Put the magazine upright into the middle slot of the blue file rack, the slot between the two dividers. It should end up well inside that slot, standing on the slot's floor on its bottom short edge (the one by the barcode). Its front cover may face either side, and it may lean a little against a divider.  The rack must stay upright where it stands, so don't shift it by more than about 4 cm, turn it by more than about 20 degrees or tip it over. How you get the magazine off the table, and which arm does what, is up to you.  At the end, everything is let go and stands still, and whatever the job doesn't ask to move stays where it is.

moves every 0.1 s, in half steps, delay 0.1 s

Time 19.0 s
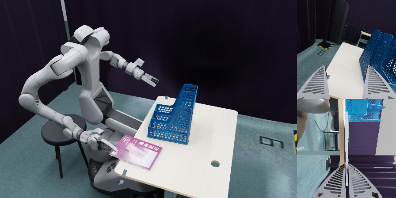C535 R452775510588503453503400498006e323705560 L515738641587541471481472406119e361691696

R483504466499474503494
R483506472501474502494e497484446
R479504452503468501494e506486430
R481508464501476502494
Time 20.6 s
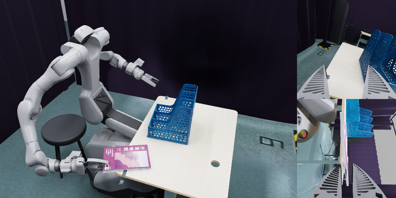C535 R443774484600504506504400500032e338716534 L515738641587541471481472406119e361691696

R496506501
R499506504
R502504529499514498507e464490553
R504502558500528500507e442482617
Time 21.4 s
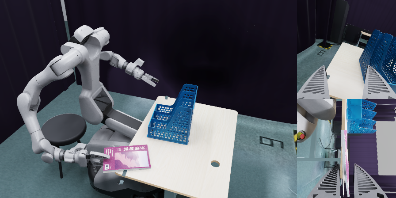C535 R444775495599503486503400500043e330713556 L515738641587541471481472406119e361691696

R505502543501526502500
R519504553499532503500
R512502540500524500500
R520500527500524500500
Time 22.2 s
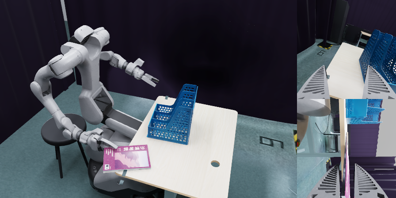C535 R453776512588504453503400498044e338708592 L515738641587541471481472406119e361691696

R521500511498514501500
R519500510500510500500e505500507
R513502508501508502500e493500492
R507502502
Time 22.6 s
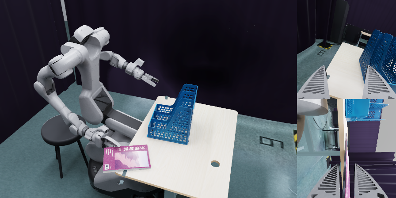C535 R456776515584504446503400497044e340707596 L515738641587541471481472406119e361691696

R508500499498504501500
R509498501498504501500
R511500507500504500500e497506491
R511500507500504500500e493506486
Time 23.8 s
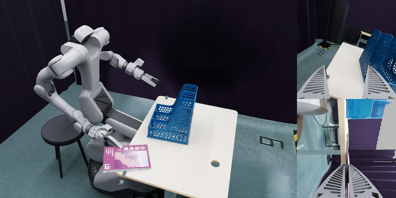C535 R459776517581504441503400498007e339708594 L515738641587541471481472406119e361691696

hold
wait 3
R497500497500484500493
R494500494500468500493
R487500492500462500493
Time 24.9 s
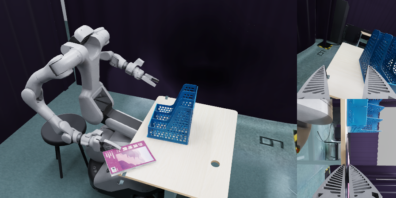C535 R457776515596504471504400499007e327708571 L515738641587541471481472406119e361691696

R486500497500460500493
R487498494500460500493
R488498491500460500493
R490498491500460500493
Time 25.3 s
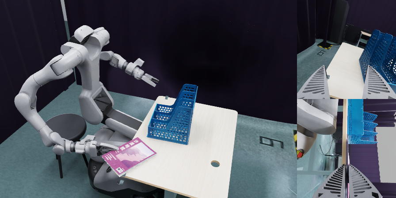C535 R454776514600504499504400500007e326708550 L515738641587541471481472406119e361691696

R490498489500460500493
R491498488500466500493
R494498489500470500493
R496498495500478500493
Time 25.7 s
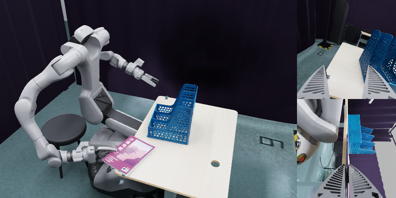C535 R452776513597504524504400501007e332709532 L515738641587541471481472406119e361691696

R499498492499486498493
R499498496502494499523e517526517
R499500503504500499523
R500500500501500497519
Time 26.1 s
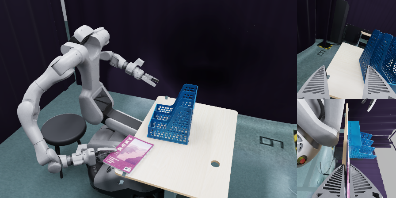C535 R452776512595505532505400502019e337713530 L515738641587541471481472406119e361691696

hold
Re497494492
Re497494492
Re497494492
R506498504501514497500e479496529
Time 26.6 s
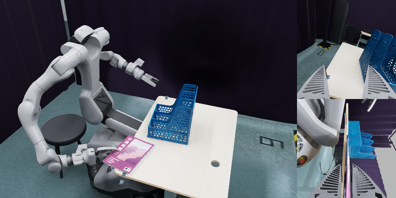C535 R452776513595505532504400502029e337714532 L515738641587541471481472406119e361691696

R512498509501528497500e459492570
R507506521501536502500
R506504517501538502500
R506500517502538499500
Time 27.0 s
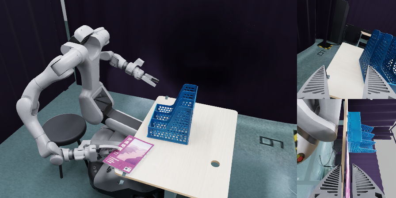C535 R455776514599504514504400501029e331713544 L515738641587541471481472406119e361691696

R507500514502538499500
R510502516502538499500
R509502514500538500500
R509502514501538502500
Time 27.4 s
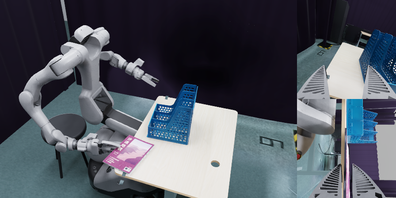C535 R457776517599503488503400500029e329711566 L515738641587541471481472406119e361691696

R509502514501538502500
R509500512500536500500
R506502506500530500500
R504502505501524502500
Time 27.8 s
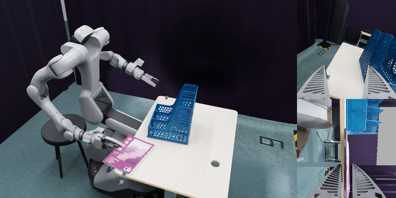C535 R459776520593503465503400498029e334709585 L515738641587541471481472406119e361691696

R503500503499514503500
R503500503498512501500e505494515
R502504506500514500500e507496512
R503502503500518500500
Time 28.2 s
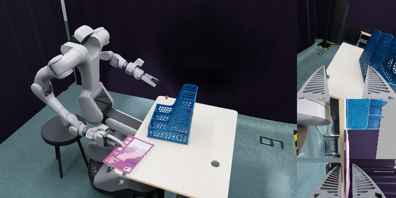C535 R460776521589503454503400498029e337708592 L515738641587541471481472406119e361691696

R502500499500512500500
R503500501500508500500e501500502
R503500503498510501500e499500498
R503500501498506501470
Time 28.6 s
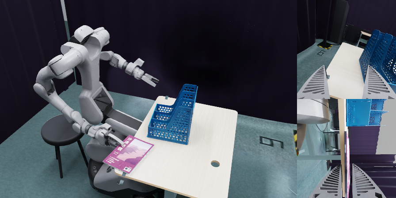C535 R461776522585504447503400498029e339707595 L515738641587541471481472406119e361691696

R499500498500502500470
R499500498500502500489
R499500498500502500494
R499500498500500500494
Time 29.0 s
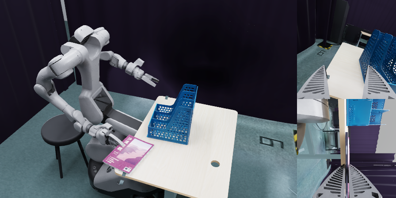C535 R461776522584503445503400498007e339707595 L515738641587541471481472406119e361691696

R499500498500500500494
hold
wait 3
R496456499509496497494
R491410499518492491494
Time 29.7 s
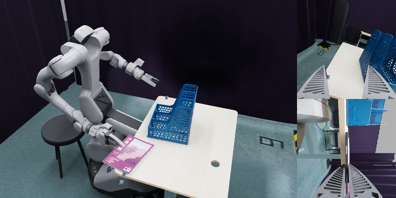C535 R461775522584504446502400497007e338706594 L515738641587541471481472406119e361691696

R491400510525486487494
R493418517529484487494e427442463
R498424524531482487494e435448455
R501424525531482485494
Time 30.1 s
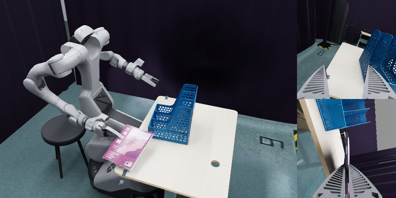C535 R460757522588505453494403478007e326696590 L515738641587541471481472406119e361691696

R501426525531482485494
R501426525532482484494
R501424527532482484494
R502424529531480485494
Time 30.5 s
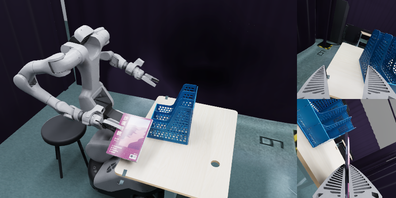C535 R460742526593504464486412455007e317687582 L515738641587541471481472406119e361691696

R501426527531480485494
R502426529531482485494
R505426530532482484494
R504428528532482484494
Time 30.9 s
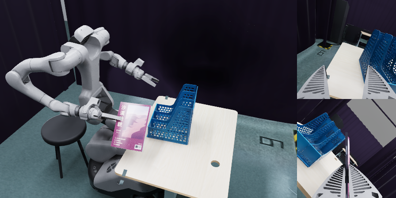C535 R461727529597500475483426434007e311680574 L515738641587541471481472406119e361691696

R508434533531482485494
R512442538531482485494
R520450544531482485494
R525456546531482485494e505522483
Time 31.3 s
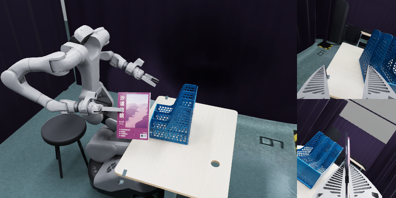C535 R463715534599493485483446418007e309678567 L515738641587541471481472406119e361691696

R532462552532482482494e512540487
R535466551532482482494
R544480556532482482494
R548486563530482483494
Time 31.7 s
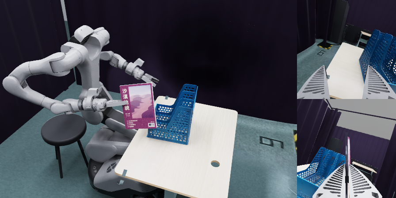C535 R469709544599485493489469406007e311684563 L515738641587541471481472406119e361691696

R531490540517490488494
R529490534515492488494
R531494540519490489494
R534492541517488488494
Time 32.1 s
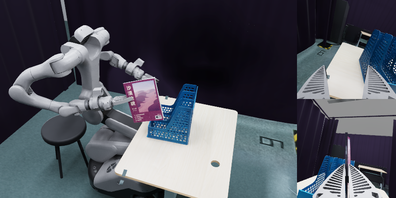C535 R476708553597478497494485401007e316695560 L515738641587541471481472406119e361691696

R520492525510494492494
R516492520508494493494
R516496522511494494494
R516496522509494495494
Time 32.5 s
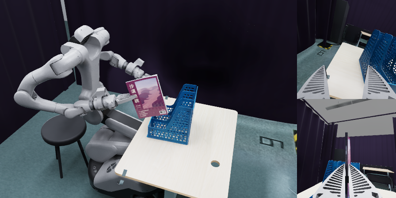C535 R480707558596473500498494400007e320702559 L515738641587541471481472406119e361691696

R513494519506496494494
R510494516506496494494
R509496512505496496494
R507496512
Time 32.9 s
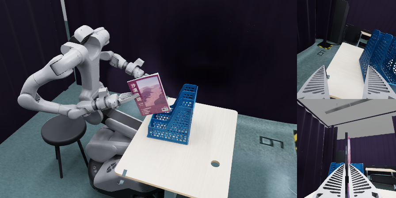C535 R483707561595470501500499400007e323706559 L515738641587541471481472406119e361691696

R505498513503496497494
R507500512505496496494
R507496512505498496494
R503494509
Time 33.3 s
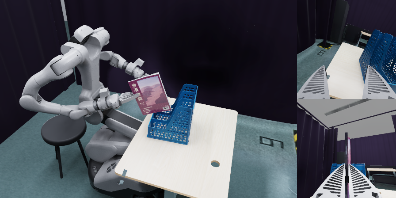C535 R484707562595468501502502400007e324707560 L515738641587541471481472406119e361691696

R502496506
R500498506
R500498506
R498496507
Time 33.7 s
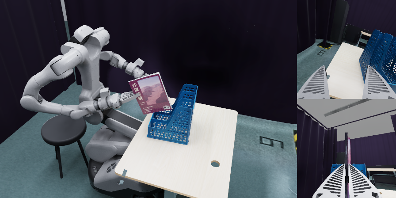C535 R484707563595468501502503400007e325708560 L515738641587541471481472406119e361691696

R498496505
R499498504
R499498504
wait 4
R530498502501502508494
R558494502501504515494
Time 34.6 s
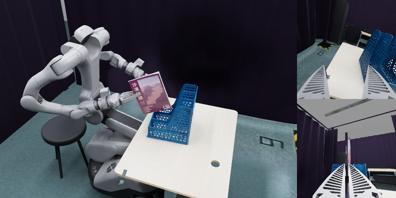C535 R485707563595469501502503400007e325709561 L515738641587541471481472406119e361691696

R573490501501506515494
R549492499501504508494
R550492497502504510494
R564494500501506515494
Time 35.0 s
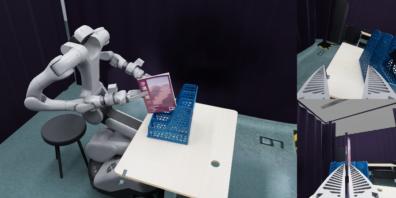C535 R496706564597477498499504400007e329712564 L515738641587541471481472406119e361691696

R576490498501506515494
R550490492501506508494
R551490494501506508494
R564498496501506515494
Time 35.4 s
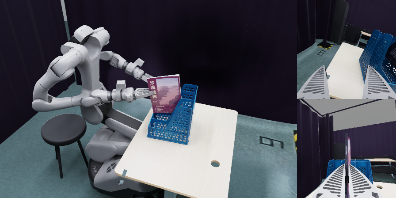C535 R508706565599486496496504400007e337718569 L515738641587541471481472406119e361691696

R572494493501508515494
R563512492502506512494
R557534492502506510494
R537534495501504508494
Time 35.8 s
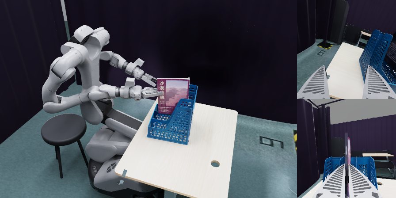C535 R521708565600496492492504400007e349725574 L515738641587541471481472406119e361691696

R518544496
R509564495e501504485
R506574494e500504481
R504550494
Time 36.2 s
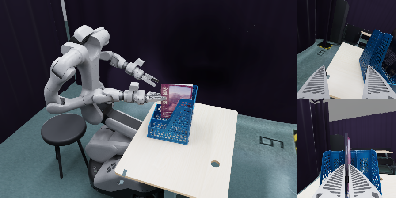C535 R524718566600498491491504400007e352726574 L515738641587541471481472406119e361691696

R502540495
R502540493
R502540493501502504494
R504532492
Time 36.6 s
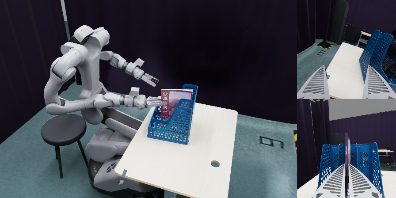C535 R525726566600499492492504400007e353727572 L515738641587541471481472406119e361691696

R504526492
R502522493
R501516491
R501514491
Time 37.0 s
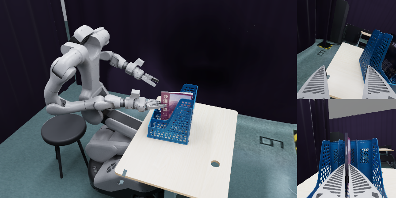C535 R525731566600500491491504400007e353727572 L515738641587541471481472406119e361691696

R501514491
R502514493
R502514493
R501512491
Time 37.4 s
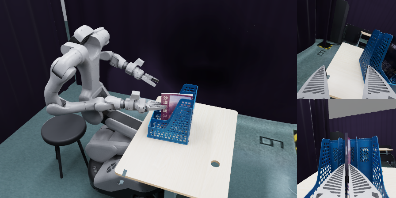C535 R525733566600500491491504400007e353727572 L515738641587541471481472406119e361691696

R501508491
R501504491
R500502494
R500502494
R500502494
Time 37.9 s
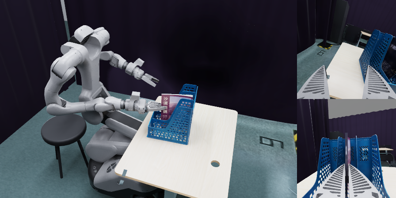C535 R525734565600500491491504400007e353727572 L515738641587541471481472406119e361691696

R501502496
hold
hold
hold
R500502500500500500539
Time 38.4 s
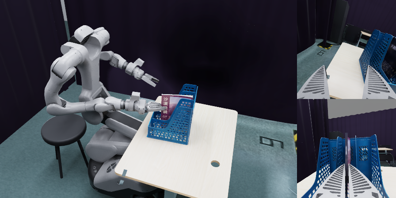C535 R525734565600500491491505401007e353727572 L515738641587541471481472406119e361691696

R500500500500500500539
R500500500500500500529
R500502500500500500505
hold
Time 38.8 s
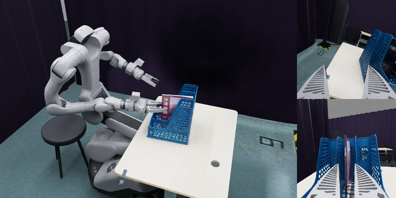C535 R525734565600500491491505401044e353727572 L515738641587541471481472406119e361691696

hold
hold
R472488499500494500511
R445476501500488500511
R444480505498488501506
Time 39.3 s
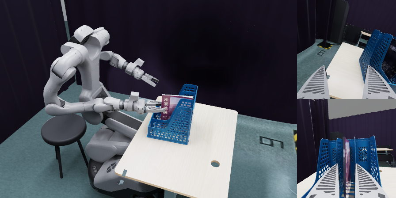C535 R522732564600499493493505400051e351726570 L515738641587541471481472406119e361691696

R441472502499486503506
R435456496501482502505
R435446490501478502500
R441442485499476503500
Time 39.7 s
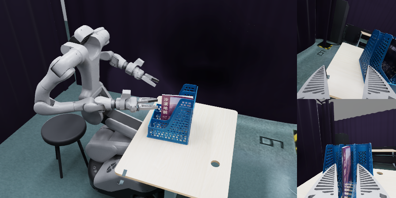C535 R511724561600499503503505400058e339721563 L515738641587541471481472406119e361691696

R465466498499484503500
R485494512501492502500
R495506508
R497502503
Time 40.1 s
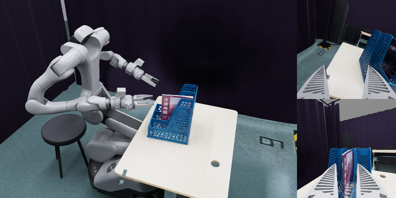C535 R505717560599500511511505401058e334717557 L515738641587541471481472406119e361691696

R499502503
R499502504
R499502503
hold
